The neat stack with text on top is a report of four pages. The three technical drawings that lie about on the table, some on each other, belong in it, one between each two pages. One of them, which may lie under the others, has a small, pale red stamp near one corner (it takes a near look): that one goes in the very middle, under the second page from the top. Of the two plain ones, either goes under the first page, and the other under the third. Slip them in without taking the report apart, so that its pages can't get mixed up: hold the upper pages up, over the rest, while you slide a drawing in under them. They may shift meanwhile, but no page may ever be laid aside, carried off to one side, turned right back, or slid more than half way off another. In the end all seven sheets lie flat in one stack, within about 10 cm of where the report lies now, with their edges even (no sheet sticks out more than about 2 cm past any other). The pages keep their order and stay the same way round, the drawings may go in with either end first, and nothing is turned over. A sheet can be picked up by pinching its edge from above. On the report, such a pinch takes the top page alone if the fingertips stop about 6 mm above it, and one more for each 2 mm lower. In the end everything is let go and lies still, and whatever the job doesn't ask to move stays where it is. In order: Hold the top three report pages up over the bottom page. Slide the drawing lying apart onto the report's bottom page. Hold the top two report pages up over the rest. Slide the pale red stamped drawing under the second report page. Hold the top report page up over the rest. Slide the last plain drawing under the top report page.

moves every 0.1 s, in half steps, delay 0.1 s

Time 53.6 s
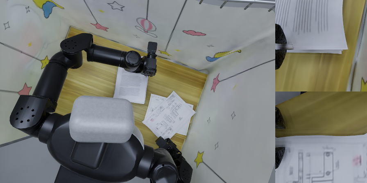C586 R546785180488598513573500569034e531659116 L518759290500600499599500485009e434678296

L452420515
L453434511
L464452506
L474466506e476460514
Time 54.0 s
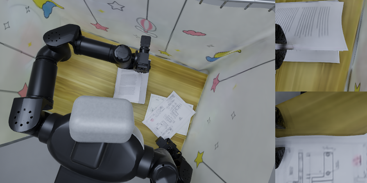C586 R546785180488598513573500569034e531659116 L509744292500600500599500484009e425669301

L486484503e491468510
L494494507
hold
hold
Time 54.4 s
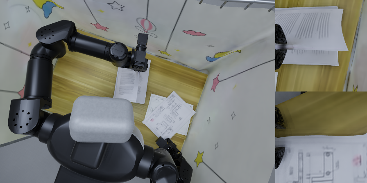C586 R546785180488598513573500569034e531658116 L507741292500600500599500485009e422665303

hold
R499496503
R499494503
R500496500500500500466
R501498497499500498466
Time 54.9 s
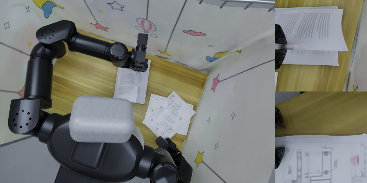C586 R546784181488598513573500569030e531658116 L507741292500600500599500485009e422665303

R499500498499500498475
R500500500500500500492
R499502498500500500492
R499502498500500500492
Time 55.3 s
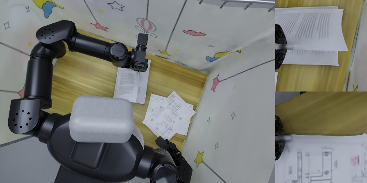C586 R546784181488598513573500569009e531658116 L507741292500600500599500485009e422665303

R495496515501494502492
R490490534504488505492
R485484560509484507492
R481482570510480509492
